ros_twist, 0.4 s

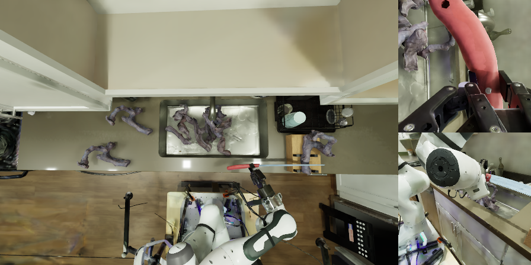R 340 -171 205, 84 46 -30, 35 -3 93, 31. Camera 420 54 1150, 9 6 -99, 5 -100 -6

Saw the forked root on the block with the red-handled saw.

twist: {linear: {x: 0.001, y: 0.127, z: 0.014}, angular: {x: -0.02, y: 0.70, z: 0.00}}
gripper: {position: 0.000}
